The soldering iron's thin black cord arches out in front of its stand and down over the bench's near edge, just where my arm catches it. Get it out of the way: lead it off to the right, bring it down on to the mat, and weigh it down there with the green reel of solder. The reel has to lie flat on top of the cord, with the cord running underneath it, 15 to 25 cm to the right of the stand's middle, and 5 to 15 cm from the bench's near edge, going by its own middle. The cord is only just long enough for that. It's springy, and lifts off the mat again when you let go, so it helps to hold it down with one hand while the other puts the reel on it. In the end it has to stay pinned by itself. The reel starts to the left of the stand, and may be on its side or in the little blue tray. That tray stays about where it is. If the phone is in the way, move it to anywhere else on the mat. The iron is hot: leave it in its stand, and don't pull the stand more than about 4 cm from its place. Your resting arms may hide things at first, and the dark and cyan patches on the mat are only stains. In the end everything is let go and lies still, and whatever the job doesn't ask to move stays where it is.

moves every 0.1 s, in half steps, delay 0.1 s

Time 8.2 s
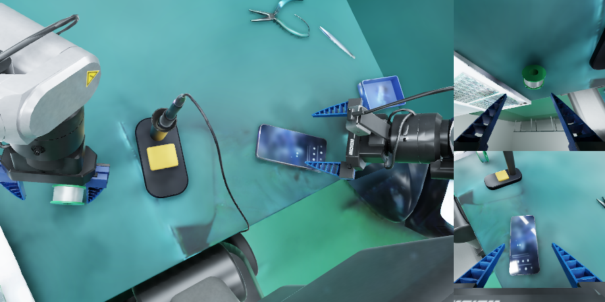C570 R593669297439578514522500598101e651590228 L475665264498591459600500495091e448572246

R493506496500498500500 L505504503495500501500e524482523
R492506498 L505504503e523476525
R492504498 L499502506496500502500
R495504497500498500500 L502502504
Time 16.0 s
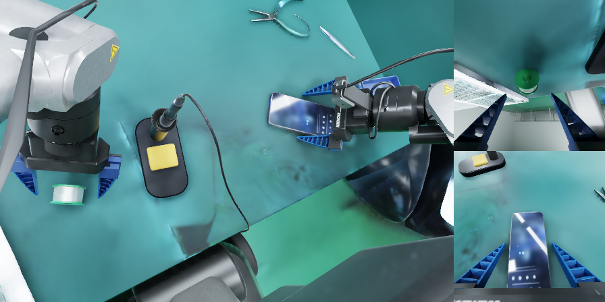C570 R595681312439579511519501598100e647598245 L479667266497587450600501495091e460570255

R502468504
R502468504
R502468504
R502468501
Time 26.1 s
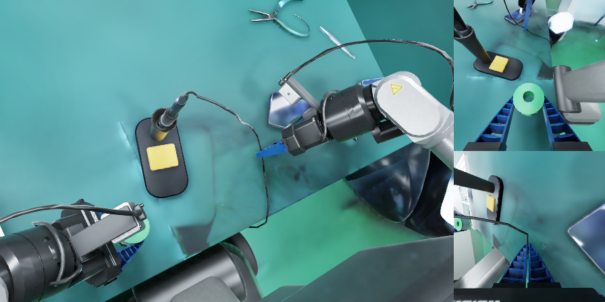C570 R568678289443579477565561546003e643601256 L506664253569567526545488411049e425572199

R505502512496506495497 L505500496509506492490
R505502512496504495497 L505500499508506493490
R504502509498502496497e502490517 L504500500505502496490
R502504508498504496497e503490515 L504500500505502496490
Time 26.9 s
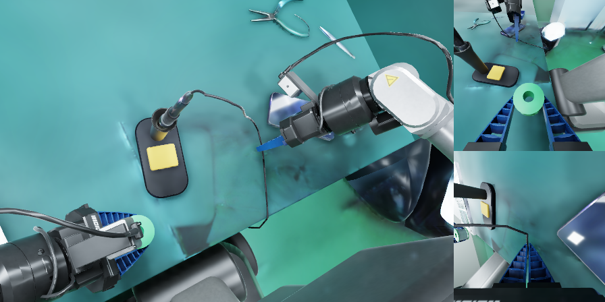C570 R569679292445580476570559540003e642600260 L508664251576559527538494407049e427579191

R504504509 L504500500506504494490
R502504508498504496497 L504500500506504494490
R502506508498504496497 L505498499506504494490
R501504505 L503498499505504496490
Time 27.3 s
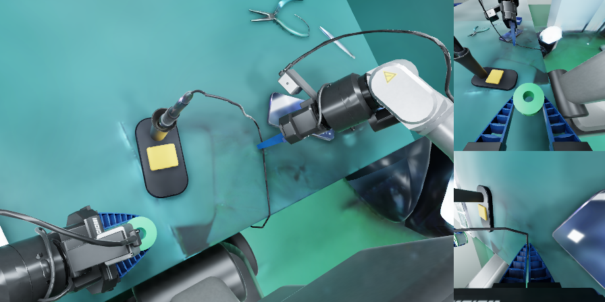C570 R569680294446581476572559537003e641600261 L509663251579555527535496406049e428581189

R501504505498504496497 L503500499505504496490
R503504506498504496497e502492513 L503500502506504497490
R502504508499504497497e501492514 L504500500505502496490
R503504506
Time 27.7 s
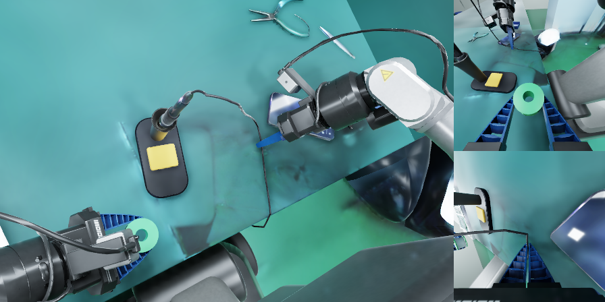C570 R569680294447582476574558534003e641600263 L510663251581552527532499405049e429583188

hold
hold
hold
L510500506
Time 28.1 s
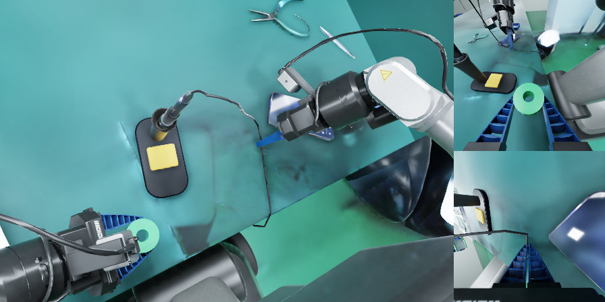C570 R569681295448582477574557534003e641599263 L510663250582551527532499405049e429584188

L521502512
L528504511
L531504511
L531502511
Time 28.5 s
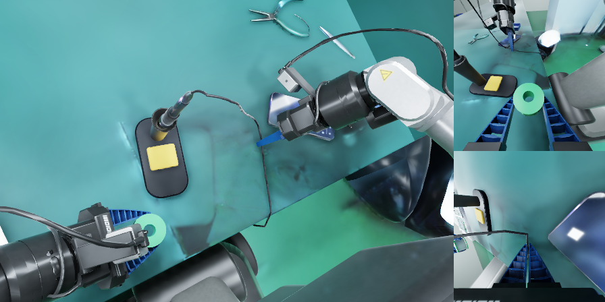C570 R569681295448582477575557534003e641599263 L514664253582551527532499405049e430586190

L530502512
L529502510
L529504510
L521502507
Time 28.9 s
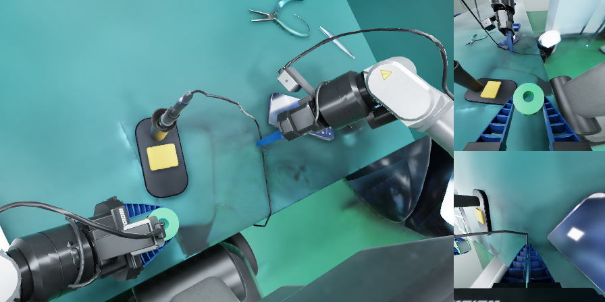C570 R569681295448582477575557534003e641599263 L520665255582551527532499405049e431589194

L521502507
L525504509
L528504511
L528504511
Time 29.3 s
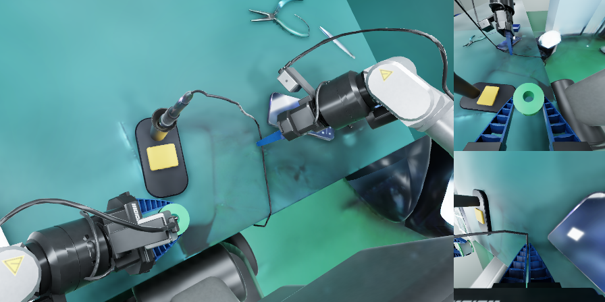C570 R569681295448582477575557534003e641599263 L525665257582551527532499405049e432591198

L527504513
L528506511e511516518
L525506512e511516518
L527504513
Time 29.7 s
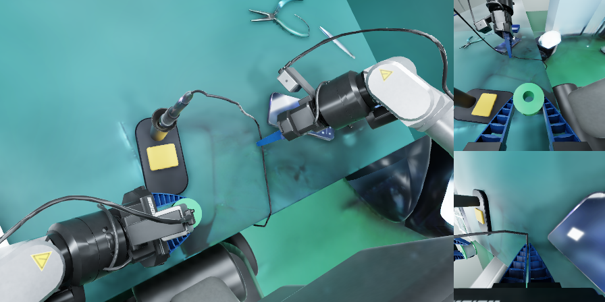C570 R569681295448582477575557534003e641599263 L530666259582551527532499405049e433592202

L517504510
L518504508
L522506510
L528504511
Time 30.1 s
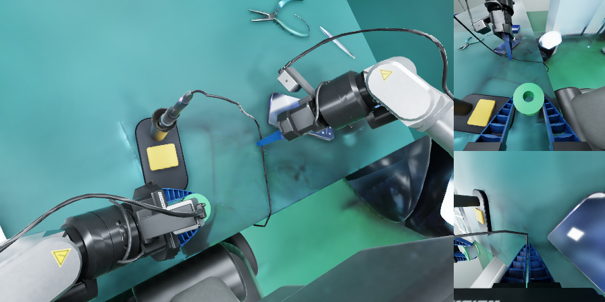C570 R569681295448582477575557534003e641599263 L534667261582551527532499405049e435594207

L526506510
L525506512
L527506513503502499490
L527506513
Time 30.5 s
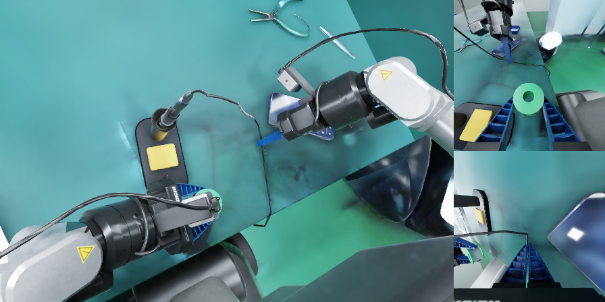C570 R569681295448582477575557534003e641599263 L540668264582550527531499405049e438595213

L527506513
L518504508
L518504508
L522506510
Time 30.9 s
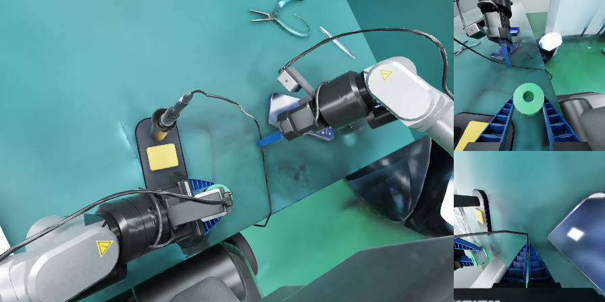C570 R569681295448582477575557534003e641599263 L544669266582550527532499405049e441596219

L527504513
L525504512
L525506512
L526506510
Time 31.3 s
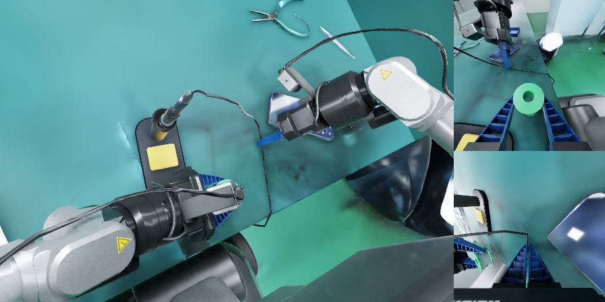C570 R569681295448582477575557534003e641599263 L550670269582550527532499405049e444596226

L525506512
L525506512
L517504510e519490531
L518504508
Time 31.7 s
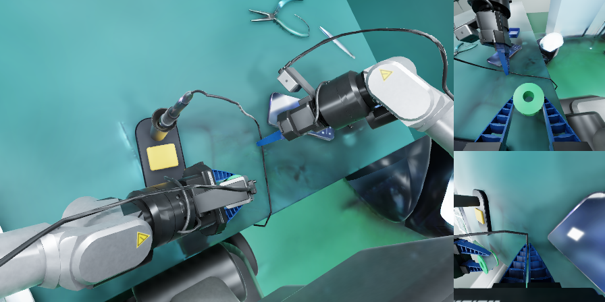C570 R569681295448582477575557534003e641599263 L555670271582550527532499405049e448594233

L521506512
L528504511
L525504512
L525506512e523508513
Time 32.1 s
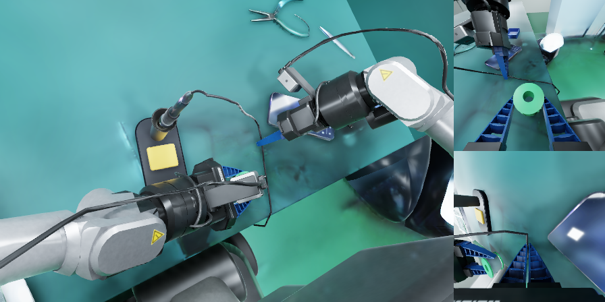C570 R569681295448582477575557534003e641599263 L560671273582550527531499405049e453593239

L524506514e521512507
L525502512
L522502510
L518504513
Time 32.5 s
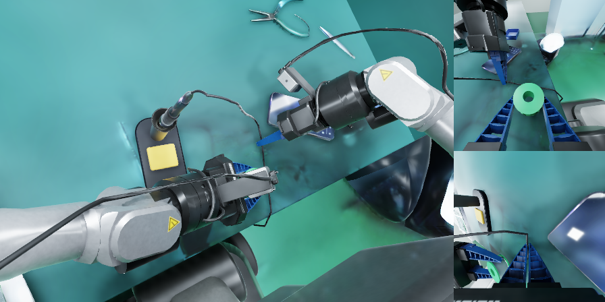C570 R569681295448582477575557534003e641599263 L564672275582550527531499405049e457595241

L511504509
L510502506
L511502509
L514502508
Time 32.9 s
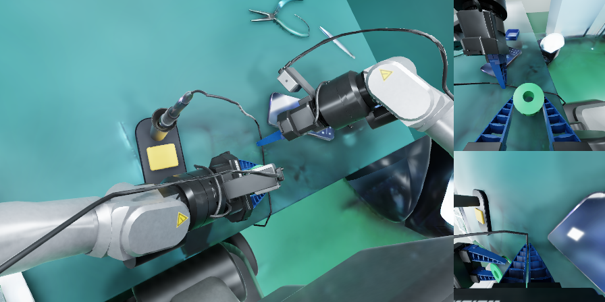C570 R569681295448582477575557534003e641599263 L567673276582550527531500405049e460595243

L511504509
L510504506e508510498
L509502505
L510500506
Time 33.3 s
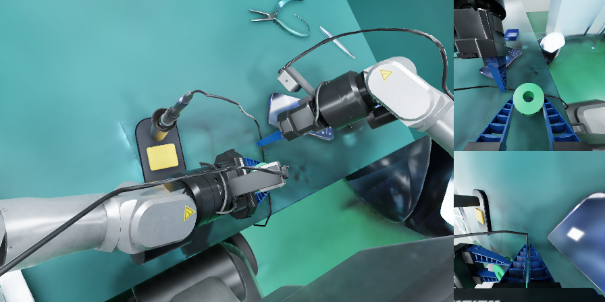C570 R569681295448582477575557534003e641599263 L569673277582550527531500405049e462596244

L509500505
L509500505
L506500506
L506502506
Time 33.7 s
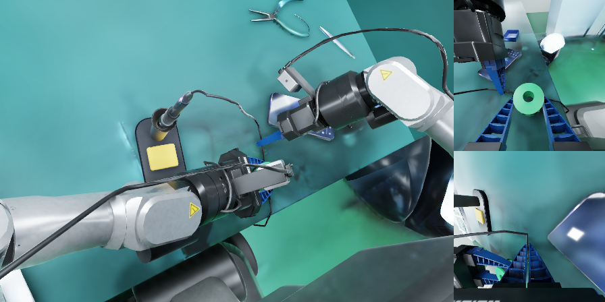C570 R569681295448582477575557534003e641599263 L571673278582550527531500405049e463596244

L506502506
L507502504
L506502506
L507500504
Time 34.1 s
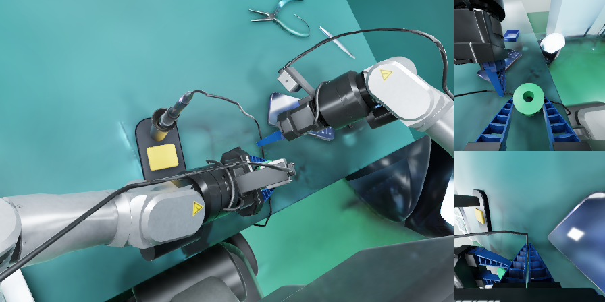C570 R569681295448582477575557534003e641599263 L572674278582550527531500405049e465597245

L506500506
L506502506
L506502506
L505500503
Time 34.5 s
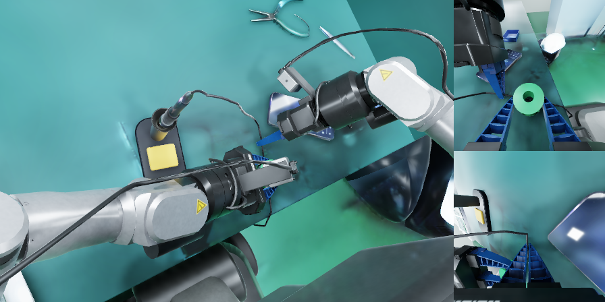C570 R569681295448582477575557534003e641599263 L574674279582550527531500405049e466597245

hold
Le497506494
Le497506494
hold
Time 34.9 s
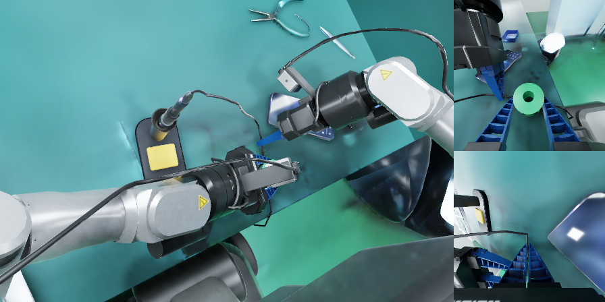C570 R569681295448582477575557534003e641599263 L574674279582550527531500405049e466597245

L496500502
hold
hold
hold
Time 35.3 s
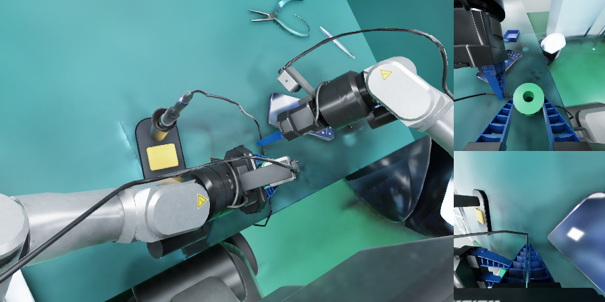C570 R569681295448582477575557534003e641599263 L574674279582550527531500405049e466598245

hold
hold
hold
L501504498
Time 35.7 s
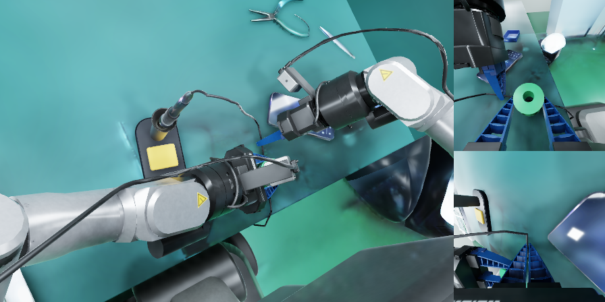C570 R569681295448582477575557534003e641599263 L574674280582550527531500405049e466598244

L501508498
L500510500
L503508499
L503508499
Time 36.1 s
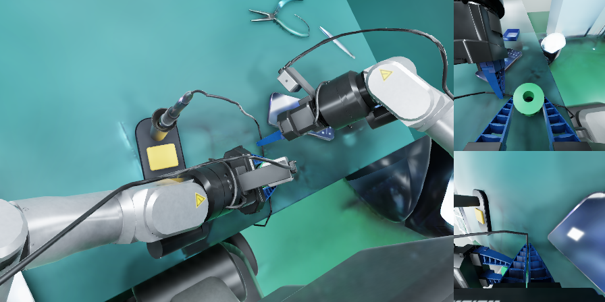C570 R569681295448582477575557534003e641599263 L574675279582550527531500405049e466599243

L503508499
L503508499
L503508499
L503508499
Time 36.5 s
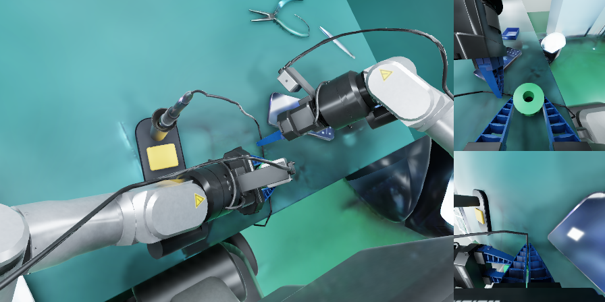C570 R569681295448582477575557534003e641599263 L574677279582550527531500405049e466601242

L503508499
L503506499
L503506499
L503504499
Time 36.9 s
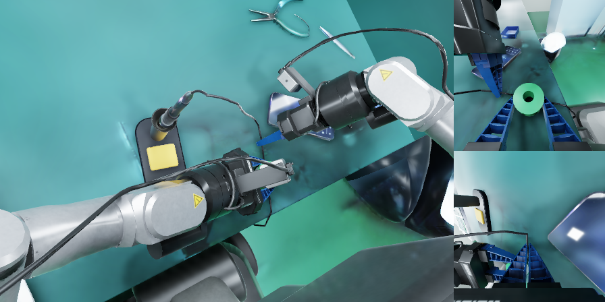C570 R569681295448582477575557534003e641599263 L574678279582550527531500405049e467603241

L503506499
L502504501
hold
hold
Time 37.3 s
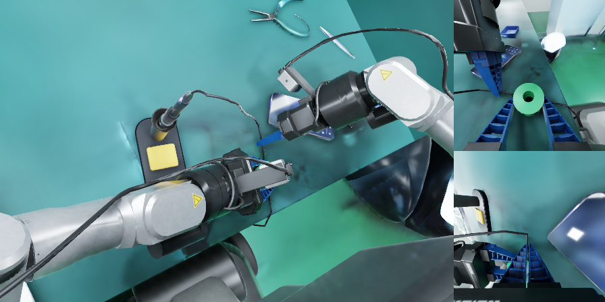C570 R569681295448582477575557534003e641599263 L574679279582550527531500405049e467604240

hold
L501500498502500501519
L501500498500500500519
L501500498500500500517
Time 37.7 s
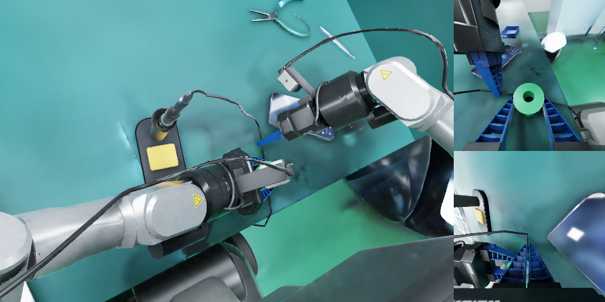C570 R569681295448582477575557534003e641599263 L574679279582550527531500405063e467604240

hold
hold
hold
hold
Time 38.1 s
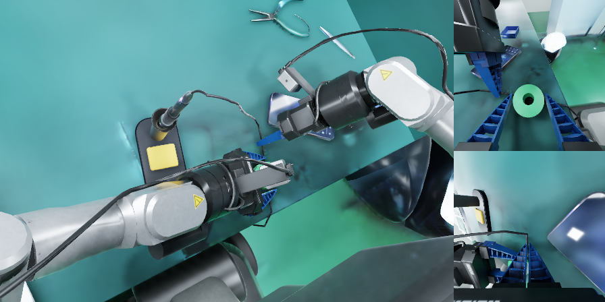C570 R569681295448582477575557534003e641599263 L574679279582550527532500405066e467603240

R500496500500500500514 L500498500
R500492500500500500513 L500494500
R506484501500498500510 L497484498
R514478503 L490476497
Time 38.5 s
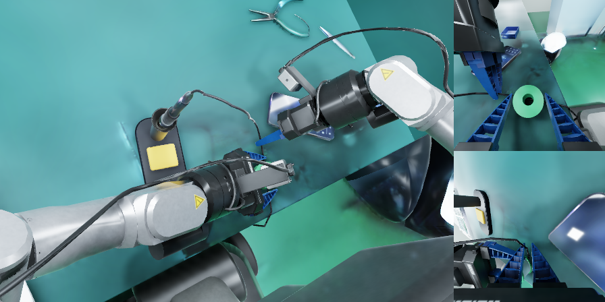C570 R570679295448582477575557534015e642598264 L574677279582550527532500405066e466602242

R517476507 L484474496
R517476507 L485474494
R518476505 L486474497
R514482503 L489480499
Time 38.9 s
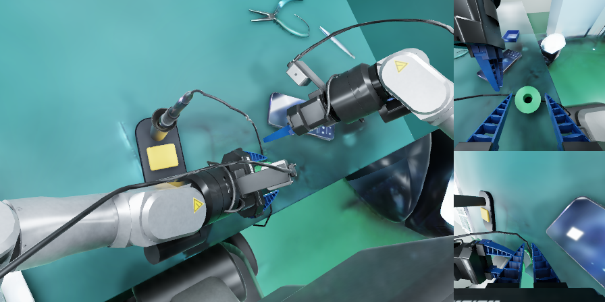C570 R573674297448582476574557534015e644595264 L572672278582550527532500405066e464596244

R513484505 L486482497
R513480505e514472508 L482482492
R517476507e516468509 L480480491
R519478504 L480478491
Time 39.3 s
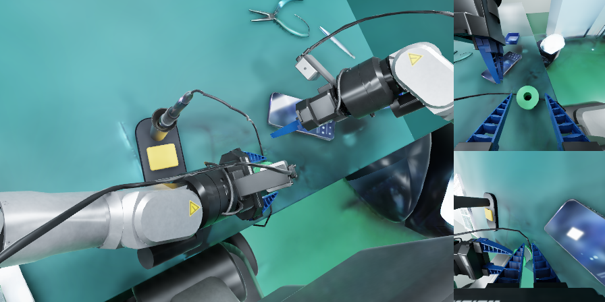C570 R575670298448582477574557534015e646591265 L569668276582550527532500405066e460592246

R519478504 L480478491
R518478505 L479478493e474486492
R516482504 L481482494e476490489
R508490502 L490488497
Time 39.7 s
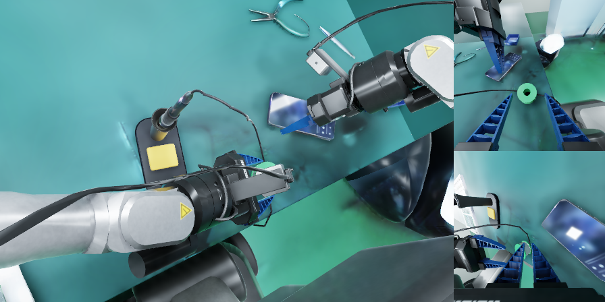C570 R578666299448582477574557534015e648587266 L566664275582550527531500405066e457588246

R503496499e504488505 L498496499
Re502490504
hold
hold
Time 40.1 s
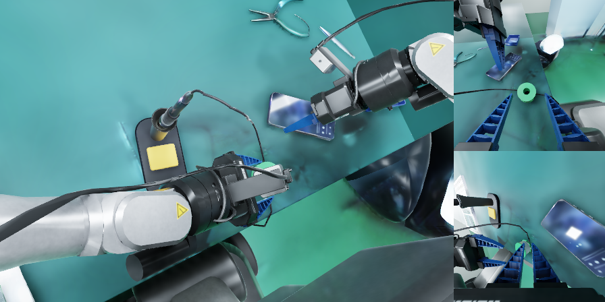C570 R579665299448582477575557534015e649586266 L565664274582550527531500405066e456588245

hold
hold
hold
hold
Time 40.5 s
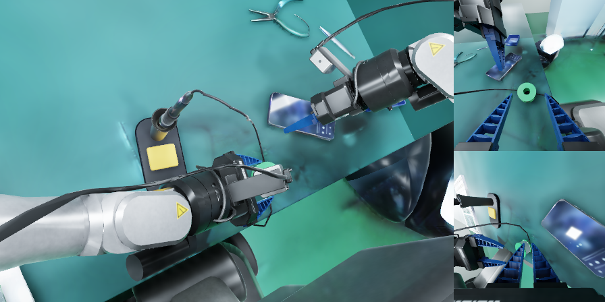C570 R579665299448582477575557534015e649586266 L565664274582550527531500405066e456588245

hold
hold
hold
hold
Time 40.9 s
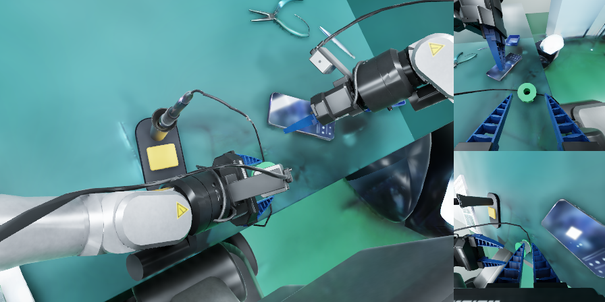C570 R579665299448582476574557534015e649586266 L565663274582550527532500405066e456588245

hold
hold
hold
hold
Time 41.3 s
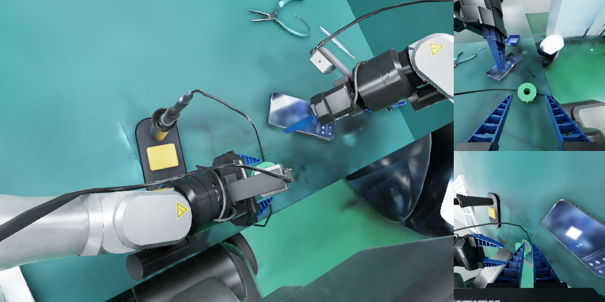C570 R579665299448582476574557534015e649586266 L565663274582550527532500405066e456588245

done
